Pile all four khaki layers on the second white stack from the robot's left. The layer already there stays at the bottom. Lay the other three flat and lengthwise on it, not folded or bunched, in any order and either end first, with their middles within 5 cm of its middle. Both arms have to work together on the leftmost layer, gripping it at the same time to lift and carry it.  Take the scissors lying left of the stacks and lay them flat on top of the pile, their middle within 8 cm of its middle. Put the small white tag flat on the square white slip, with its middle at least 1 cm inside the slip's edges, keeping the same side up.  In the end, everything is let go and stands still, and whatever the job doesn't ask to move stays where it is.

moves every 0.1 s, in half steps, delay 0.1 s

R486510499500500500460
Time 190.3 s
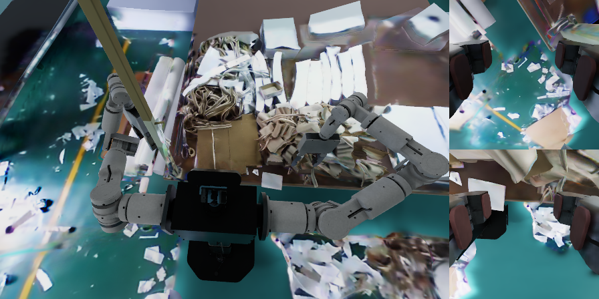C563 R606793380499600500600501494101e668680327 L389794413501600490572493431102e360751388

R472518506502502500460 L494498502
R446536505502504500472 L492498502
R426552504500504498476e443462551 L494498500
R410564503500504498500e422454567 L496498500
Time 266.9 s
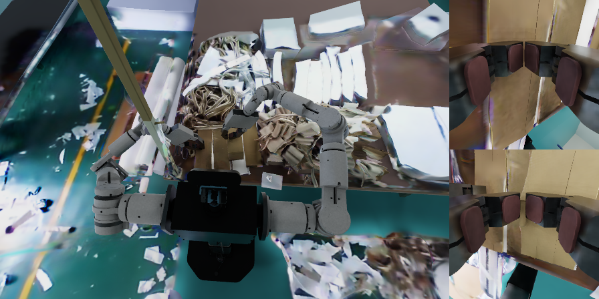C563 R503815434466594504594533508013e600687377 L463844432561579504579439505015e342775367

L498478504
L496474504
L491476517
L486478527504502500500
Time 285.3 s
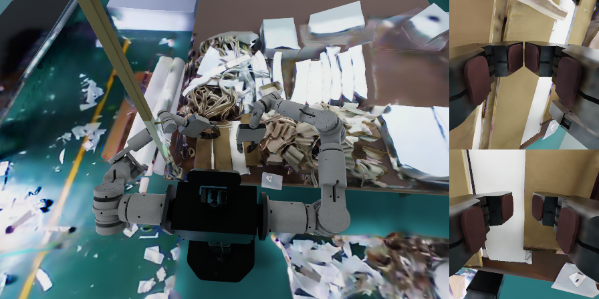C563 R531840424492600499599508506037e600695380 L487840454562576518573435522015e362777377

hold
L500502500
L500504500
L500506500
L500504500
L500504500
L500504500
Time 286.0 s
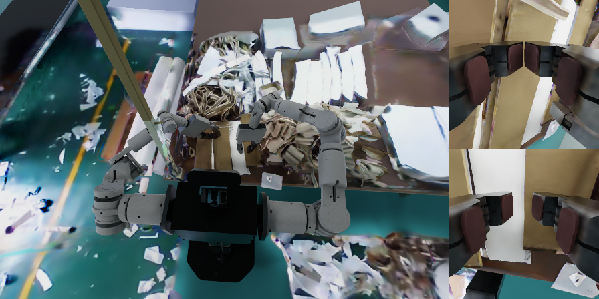C563 R531840424492600499599508506037e600696380 L487841454562576518573435522015e362777377

L500506500
L500504500
L500504500
L500504500
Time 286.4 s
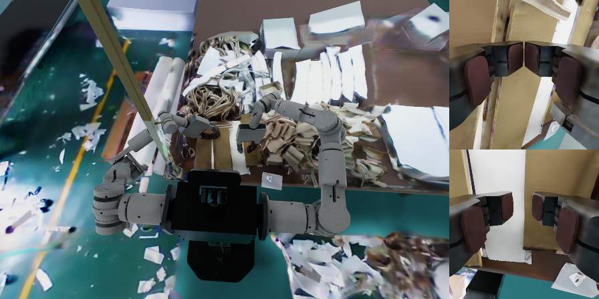C563 R531840424492600499599508506037e600696380 L487842454562576518573435522015e362777377

L500504498
L500504498
L500504500
L500500500
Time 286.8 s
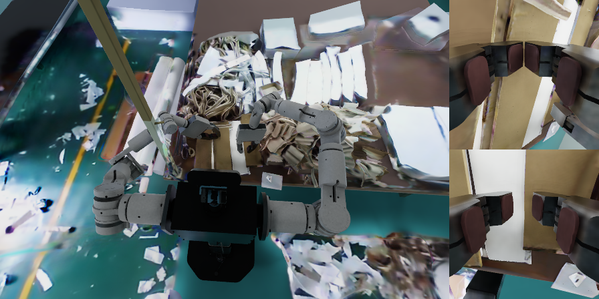C563 R531840424492600499599508506037e600696380 L488842454562576519573435522015e362778377

hold
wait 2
R502506500
R506512500
R506516498
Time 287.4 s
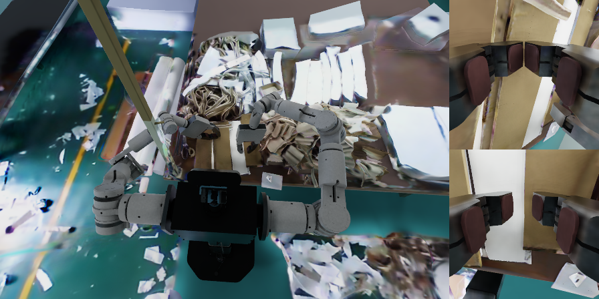C563 R531841424492600499599508506037e600696380 L488842454562576519573435522015e362778377

R506518498
R504516498
R502512500
R500508500
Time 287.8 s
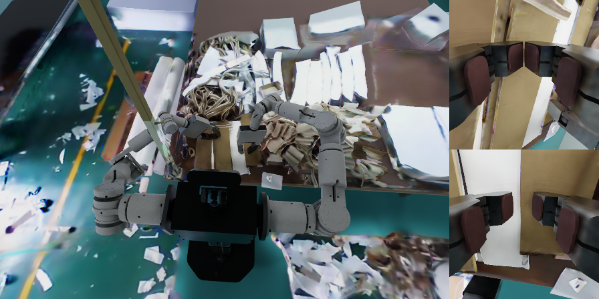C563 R533844424492600499599508506037e601698380 L488842454562576519573435522015e362778377

R500508500
R500506500500500500487
R500506500500500500487
R500504500
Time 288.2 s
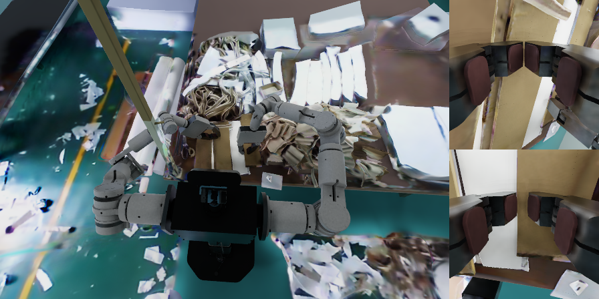C563 R533845424492600499599508505023e601698381 L488842454562576519573435522015e362778377

R500504498
R502504500500500500490
R502504500500500500490
R500506498
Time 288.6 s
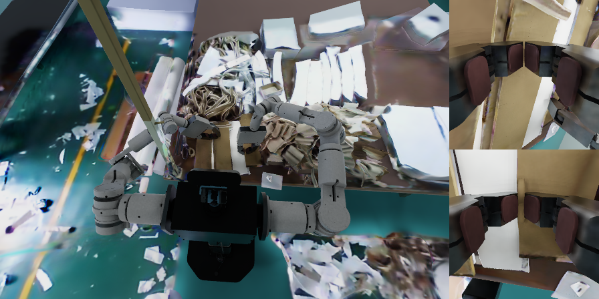C563 R533846424492600499599508505013e601699381 L488842454562576519573435522015e362778377

R500504500
hold
hold
hold
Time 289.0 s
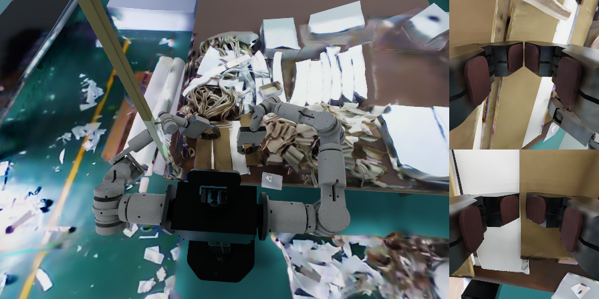C563 R532847424491600499599509506012e601699381 L488842454562576519573435522015e362778377

hold
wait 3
R500494500
R500486498
R500476496
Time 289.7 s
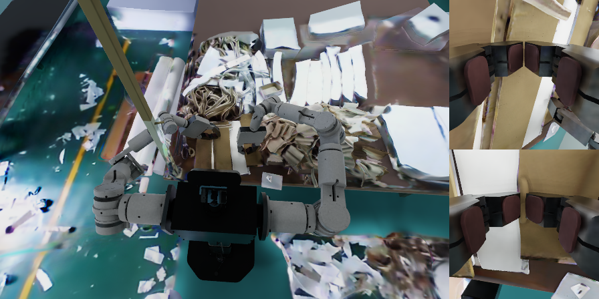C563 R533846424492600499599508506012e601699381 L488842454562576519573435522015e362778377

R500466498
R500470500
R500478500
R500490500
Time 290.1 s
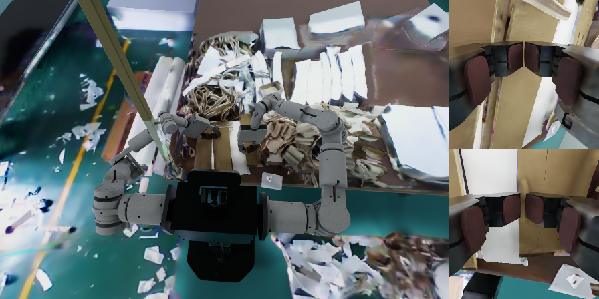C563 R533841423492600500600508506012e602696380 L488842454562576519573435522015e362778377

hold
hold
hold
R494498500500502502500
R490496501500504504500
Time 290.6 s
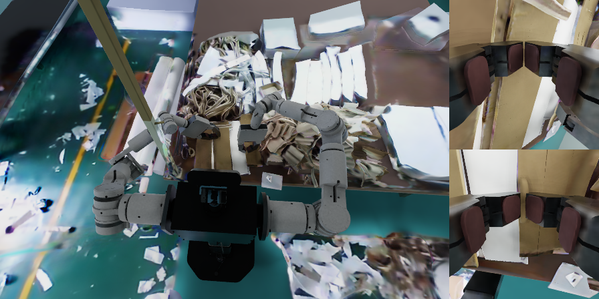C563 R533840423492600500600508506012e602695379 L488842454562576519573435522015e362778377

R482492499500506506500
R474490500500510508500
R470490502500512508500
R468490502500512508500
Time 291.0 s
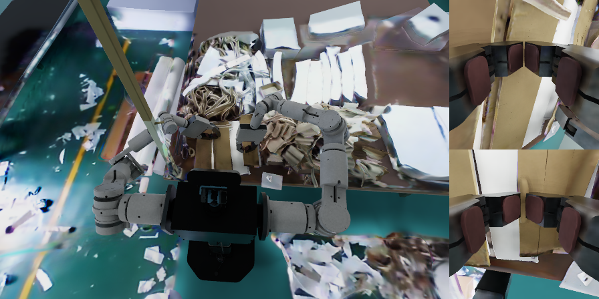C563 R529838423487599500599513499012e603694379 L488842454562576519573435522015e362778377

R468492500500510508500
R470496498500510508500
R468496498500512506500
R466498498500512506500
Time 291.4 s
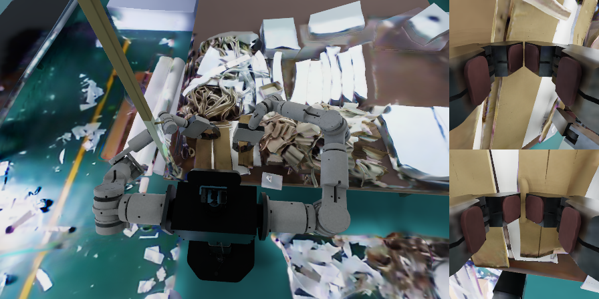C563 R522837423481598502598519490012e604694379 L488842454562576519573435522015e362778377

R462498498500512506500
R464500496500514504500
R464500494500512502500
R463500492500510500500
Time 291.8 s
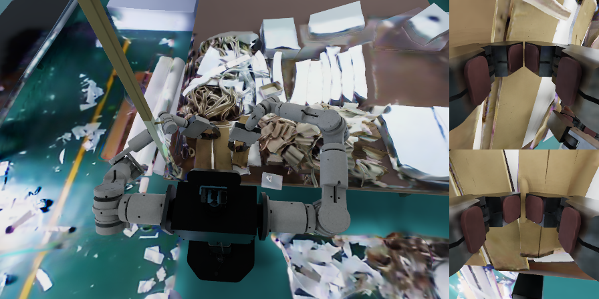C563 R514836423478597505595523479012e602693379 L488842454562576519573435522015e362778377

R463500492500512500500
R463500490500512500500
R463500488500510498500
R465502488500508498500
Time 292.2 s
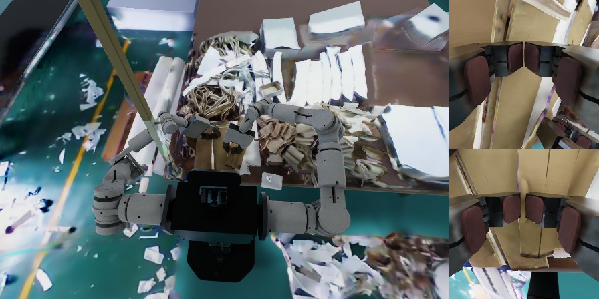C563 R506836421478597506593523471012e595691378 L488842454562576519573435522015e362778377

R465502486502508500500
R467500484502510500500
R469500484500508500500
R471502482500506500500
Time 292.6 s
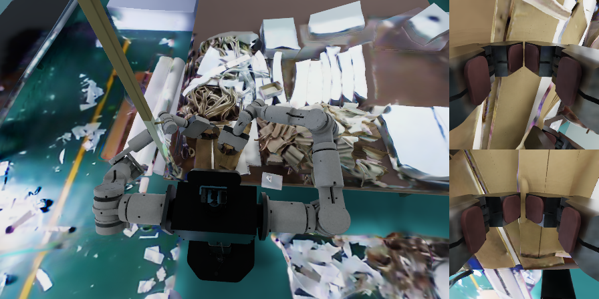C563 R499836418479597509590523464012e587689377 L488842454562576519573435522015e362778377

R473502478500506500500
R472502476500504500500
R474504473500504500500
R476504471
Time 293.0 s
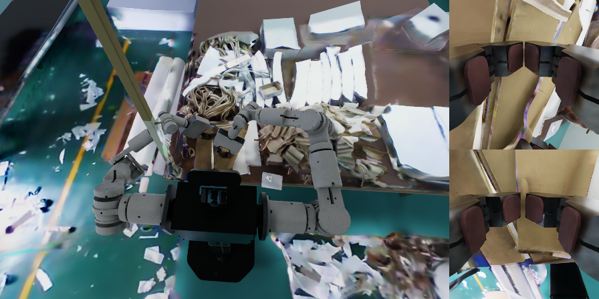C563 R493837414479597509589523460012e582688376 L488842454562576519573435522015e362778377

R480504471500502500500
R480502473
R482504471
R482504471500502498500
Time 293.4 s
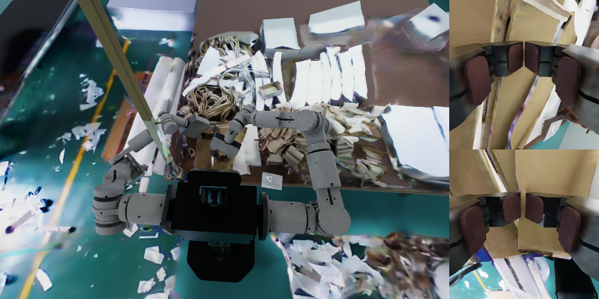C563 R488837408479597510588523458012e577686374 L488842454562576519573435522015e362778377

R484504471e488502499
R484504473e494504500
R487504479
R493502486
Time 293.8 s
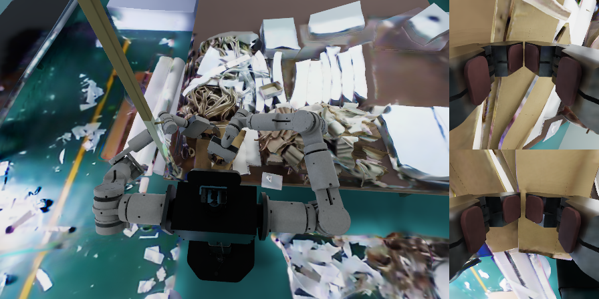C563 R485838402480598510588522457012e574686373 L488842454562576519573435522015e362778377

R498502494
hold
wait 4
R500500500500496500500
R500500500500492500500
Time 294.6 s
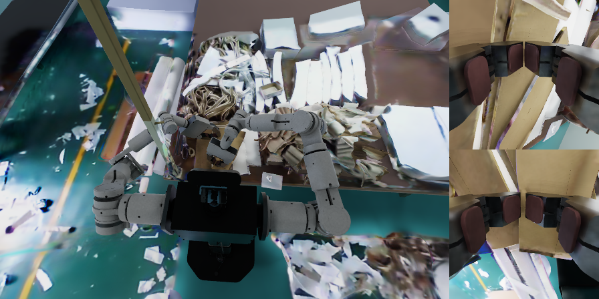C563 R484838401480598509588522458012e573686373 L488842454562576519573435522015e362778377

R500500500500492500500
R502500502500490500500
R502500502500488500500e517518513
R500500502500488500500e517520513
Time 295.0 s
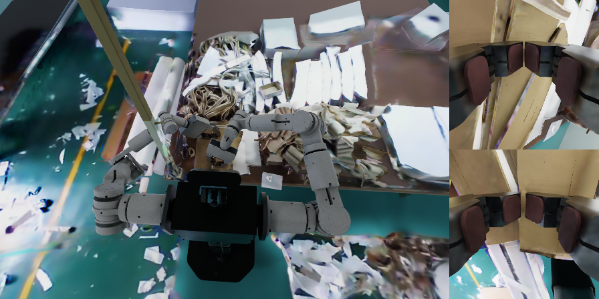C563 R484839399480598508591522465012e574687374 L488842454562576519573435522015e362778377

R500498500498488500500
R502498500498488500500
R500500502500490500500
R500500502500490500500
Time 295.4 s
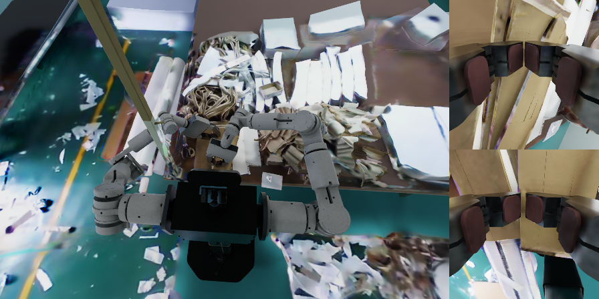C563 R484839399479598505594522473012e577690376 L488842454562576519573435522015e362778377

R500500502500490500500
R500500502500492500500
R502500500500494498500
hold
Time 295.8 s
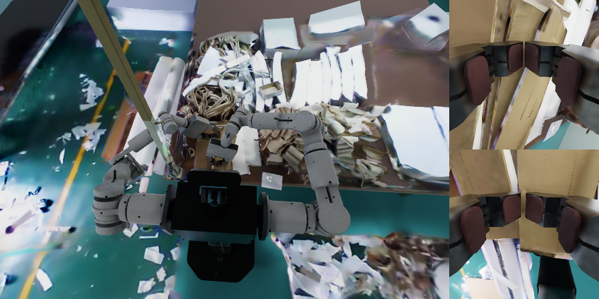C563 R484839400479598504595521478012e578692377 L488842454562576519573435522015e362778377

Re506510506
Re508510506
hold
hold
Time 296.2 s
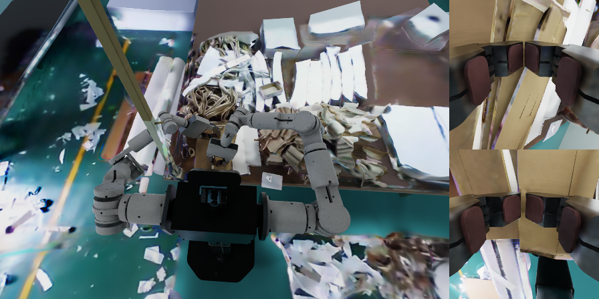C563 R484839400480598504596521479012e578693378 L488842454562576519573435522015e362778377

hold
hold
hold
hold
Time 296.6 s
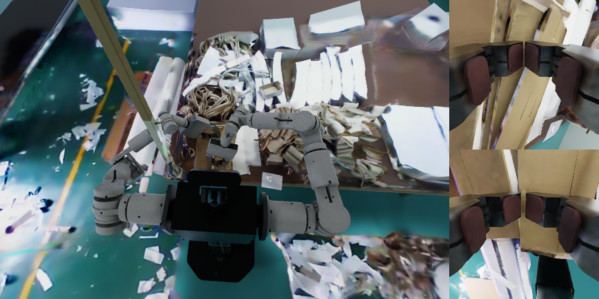C563 R484839399480598504596521480012e578693378 L488842454562576519573435522015e362778377

hold
L498490500
L496478500
L492470502
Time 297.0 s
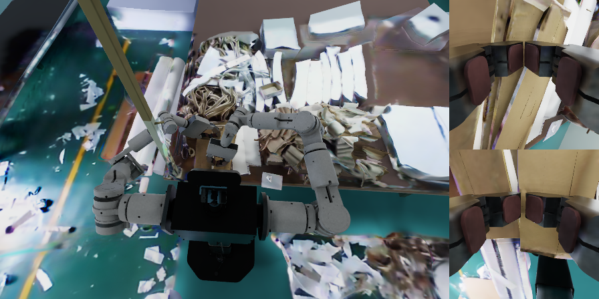C563 R484839399480598504596521480012e578693378 L488842454562576518573435522015e362777377

L488466503
R500500502500496500500 L478474501500502504523
R502500504500494500500 L468480504502504508523
R504500506500492500500 L454482505503508512506
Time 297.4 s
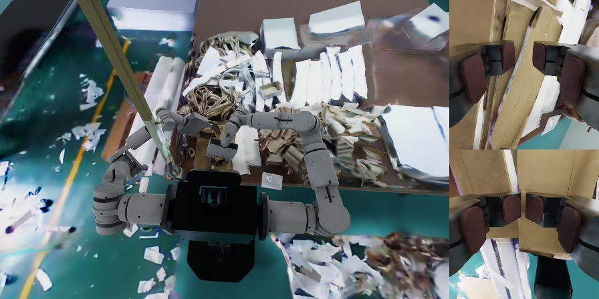C563 R484838400480598504596521481012e578694378 L485836453561577517574437521035e361773379

R504500508500486500500 L444484503503510518500
R505502510500484500500 L438484506505512520500
R507502510500484500500 L436488504505512520500
R507502510500482500500 L442490505503510520500
